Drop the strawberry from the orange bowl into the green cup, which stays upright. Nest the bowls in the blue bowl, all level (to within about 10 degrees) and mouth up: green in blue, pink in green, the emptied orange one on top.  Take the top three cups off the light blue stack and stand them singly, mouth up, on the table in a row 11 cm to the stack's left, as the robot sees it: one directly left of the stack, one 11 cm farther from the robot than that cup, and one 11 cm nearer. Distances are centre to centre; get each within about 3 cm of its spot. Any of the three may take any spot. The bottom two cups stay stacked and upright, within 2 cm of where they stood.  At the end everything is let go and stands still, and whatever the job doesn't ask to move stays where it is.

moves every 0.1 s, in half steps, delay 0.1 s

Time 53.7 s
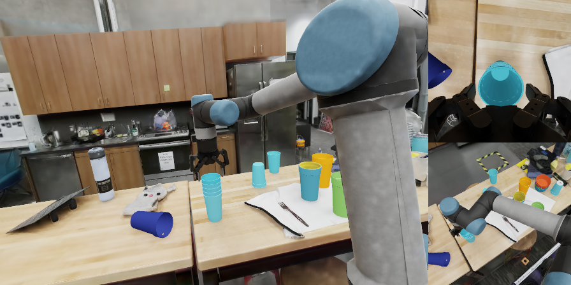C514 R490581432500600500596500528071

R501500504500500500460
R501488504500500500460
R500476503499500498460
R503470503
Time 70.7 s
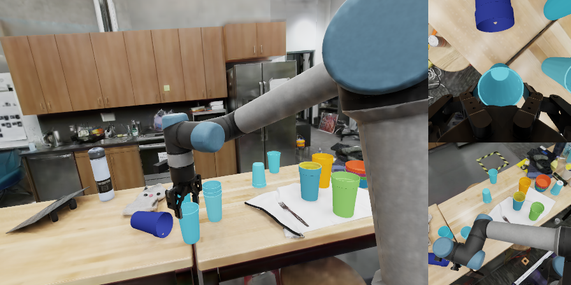C514 R472592399500600500556500583071

hold
R500514500
R500526500
R500530500
R500524500
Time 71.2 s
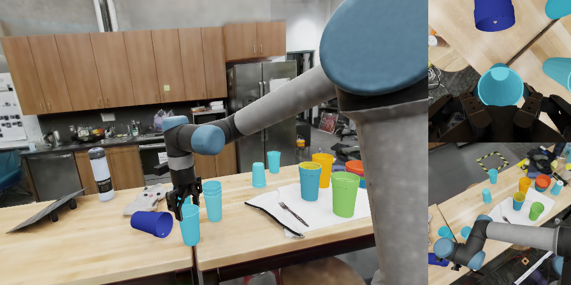C514 R472595399500600500556500583071

R500518500
R500512500500500500514
R500506500500500500514
R500490500500500500514
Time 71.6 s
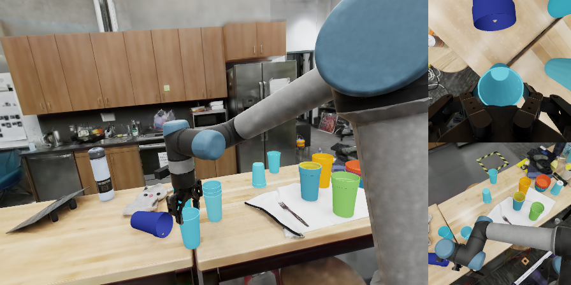C514 R472597399500600500556500583074

R502478499499500498511
R500468500
R500466500
R498464501
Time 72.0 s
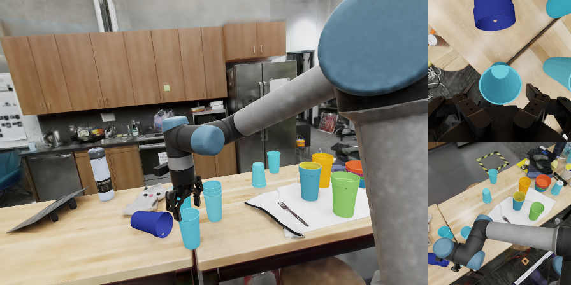C514 R472593399501600500556500583085

R500464500
R500468500
R500468500
R498466501
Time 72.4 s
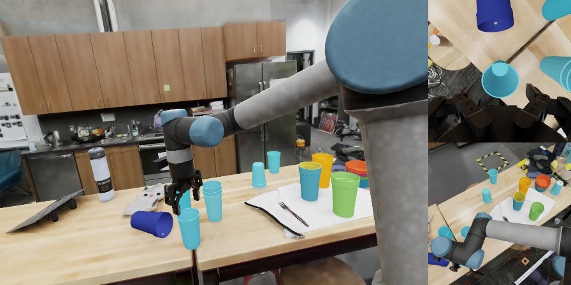C514 R472587398501600500556500583085

R498462501
R498462501
R500468500
R500480500
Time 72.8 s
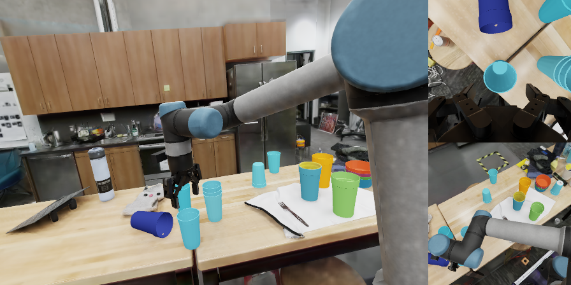C514 R472582399501600500556500583085

R500490500
R498494501
R498494501
hold
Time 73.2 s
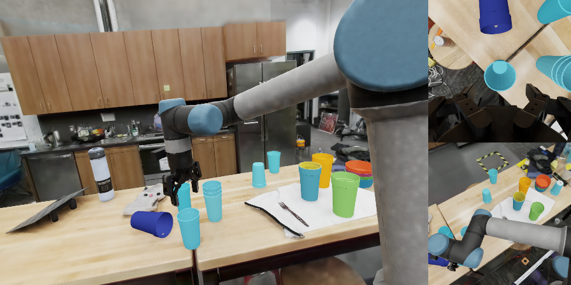C514 R472581399501600500556500583085

hold
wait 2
R518504545500506500500
R565512640500520500500
R618520723500532500500
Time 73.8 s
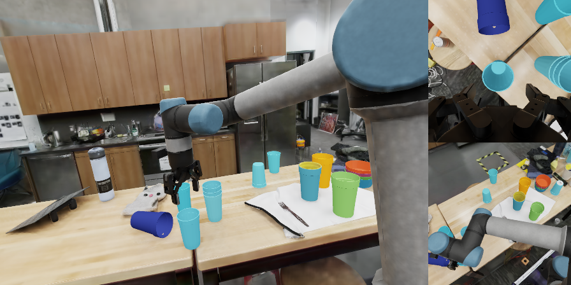C514 R475581407500600500559500581085

R621520707500530500500
R573514612500516500500
R520508533
R501506504
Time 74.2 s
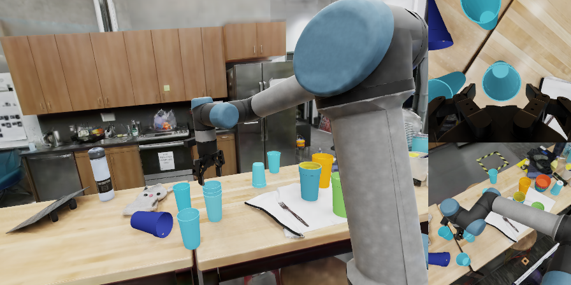C514 R490583432500600500569500572085

R501504504
R501504502
R501504502
R501504502
R501504502
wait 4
R500512500
R500524500
R503532500
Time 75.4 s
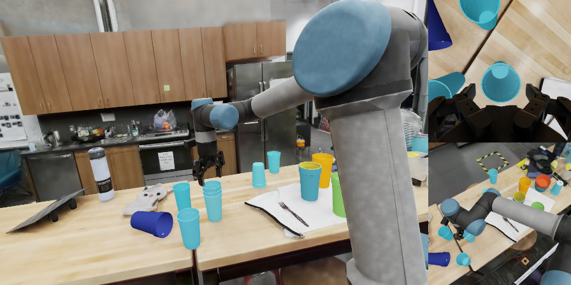C514 R490585433500600500569500572085

R502526499
R500520500
R500510500
R500504500
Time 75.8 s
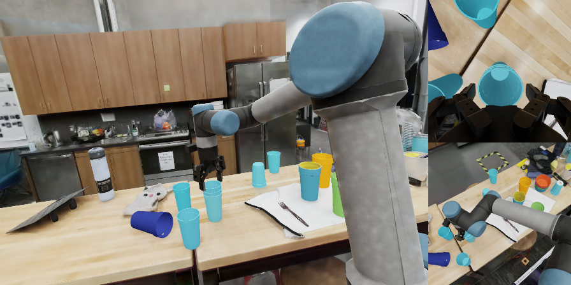C514 R490589433500600500569500572085

R499498498500500500460
R499496498500500500460
R499496498500500500460
R499494498500500500460
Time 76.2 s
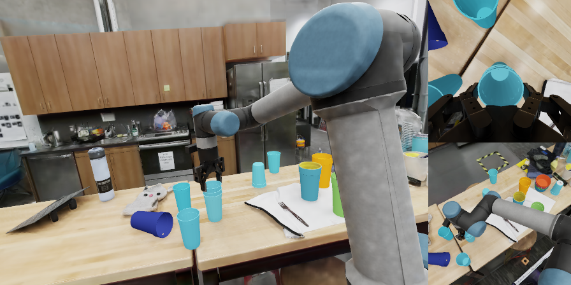C514 R490589433500600500569500572071

R499482498500500500460
R499470498500500500460
R499462498
R499460498
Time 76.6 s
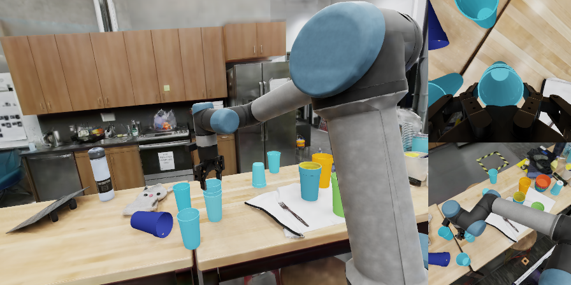C514 R491586433501600499570500572071

R499460498
R498458501
R498468501
R497466500
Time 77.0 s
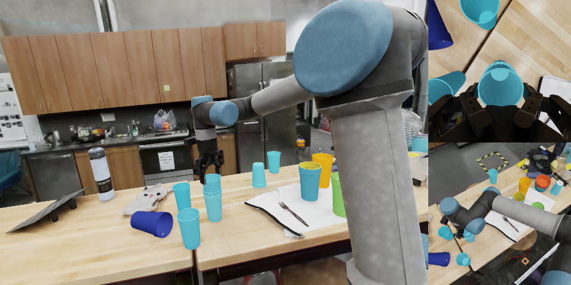C514 R490580433501600499570500572071

R499464498
R499458498
R499458498
R499458498
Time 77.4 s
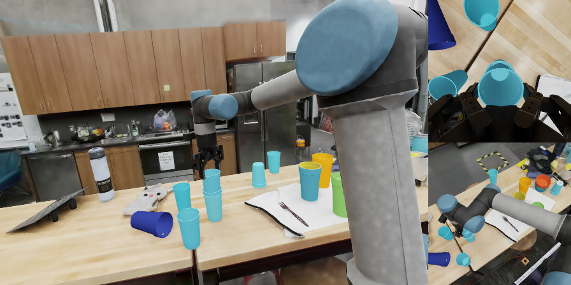C514 R490575433501600499570500572071

R499458498
R499466498
R499466498
R499464498
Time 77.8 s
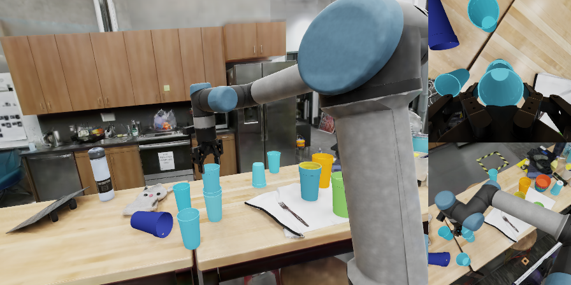C514 R490570433501600499570500572071

R499458498
R499458498
R499458498
R499458498
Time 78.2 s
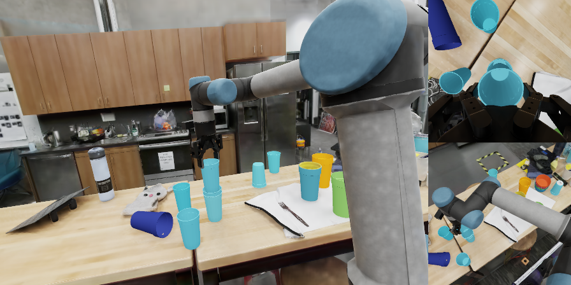C514 R490564433501600499570500572071

R499466498
R499478498
R500488497
R500490497
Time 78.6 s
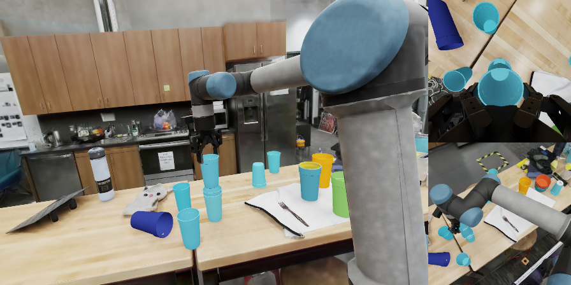C514 R490561433501600499570500572071

R500492497
R500492497
R499492498
R499494498
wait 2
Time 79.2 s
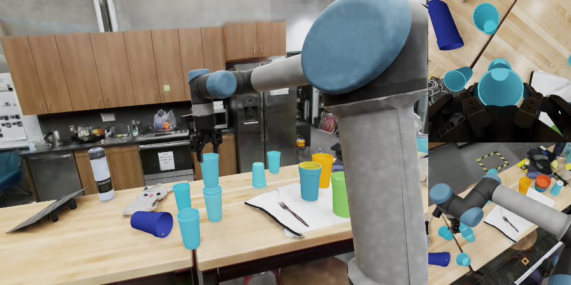C514 R490560433500600500570500572071

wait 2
R466492482500494500490
R405478445500480500490
R379472427500476500490
R419484449500484500490
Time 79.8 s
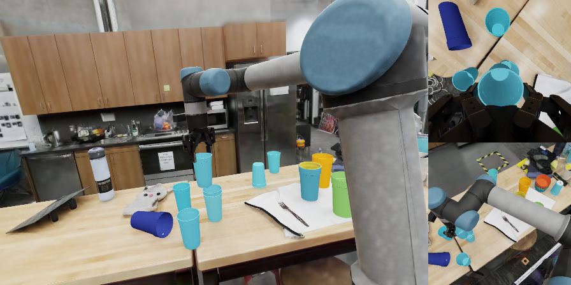C514 R478557425500600500563500578071

R474498483
R499504498
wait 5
R493524504
R472576511500496500490
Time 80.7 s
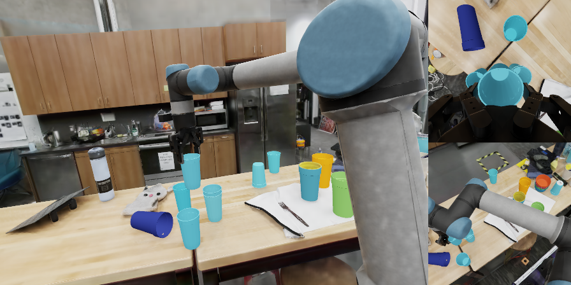C514 R474557423500600500561500579071

R453638516500492500490
R445678513500490500490
R453674504500490500490
R470626496500494500490
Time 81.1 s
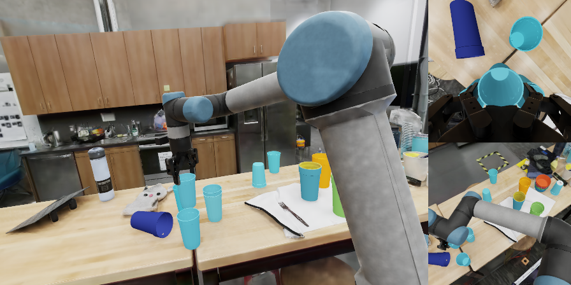C514 R466584426500600500557500582071

R486562496
R497516500
hold
hold
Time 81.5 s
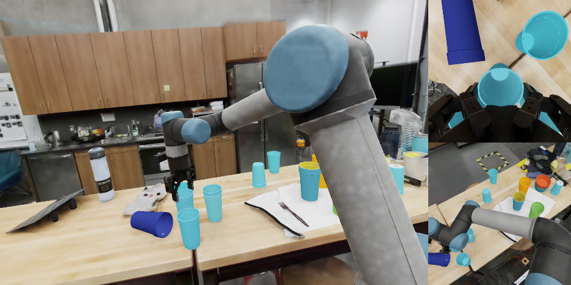C514 R464592425500600500556500583071

hold
R500512500
R500524500
R500530500
R500522500
R500516500
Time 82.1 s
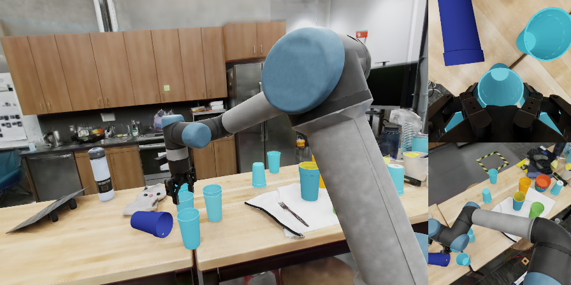C514 R464596425500600500556500583071

R500510500500500500514
R500504500500500500514
R500490500500500500514
R502478499500500500510
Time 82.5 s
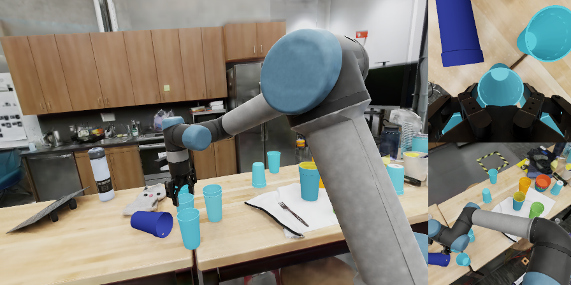C514 R464597425500600500556500583085

R500468500
R500464500
R498462501
R500460500
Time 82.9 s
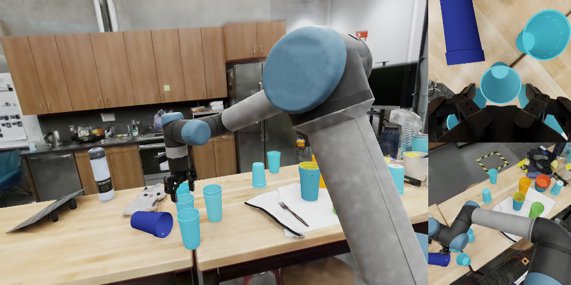C514 R464592425500600500556500583085

R500458500
R500458500
R500458500
R500460500
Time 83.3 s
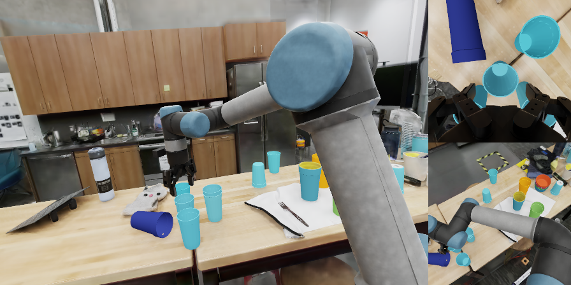C514 R464586425500600500556500583085

R500460500
R500460500
R500470500
R500482500
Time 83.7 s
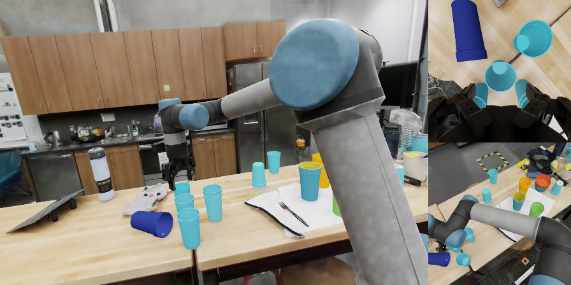C514 R464580425500600500556500583085

R500492500
R500492500
R500494500
hold
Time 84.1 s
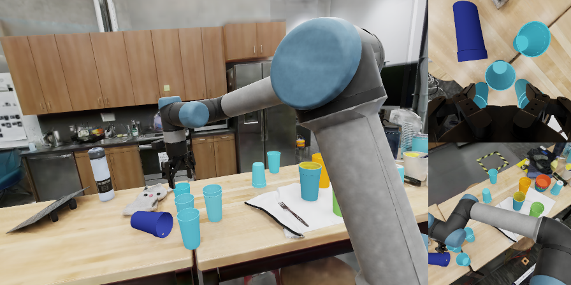C514 R464579425500600500556500583085

hold
hold
hold
hold
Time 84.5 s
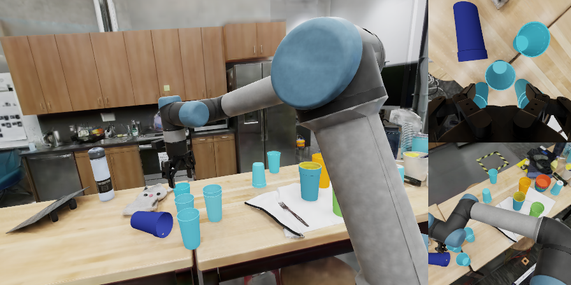C514 R464579425500600500556500583085

hold
hold
hold
hold
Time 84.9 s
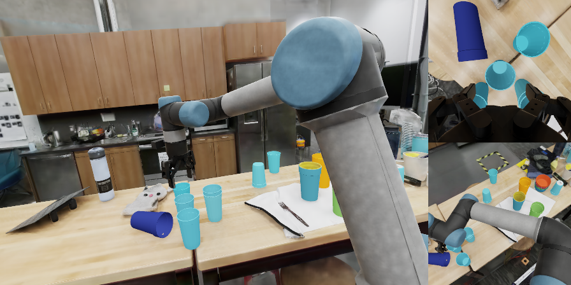C514 R464579425500600500556500583085

hold
hold
hold
hold
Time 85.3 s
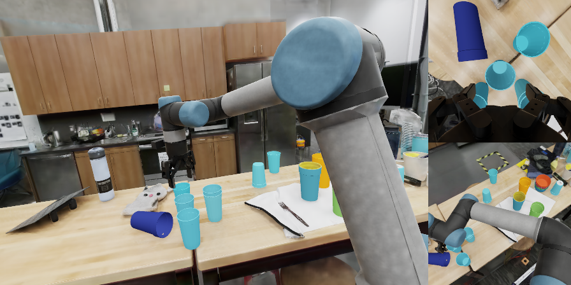C514 R464579425500600500556500583085

done
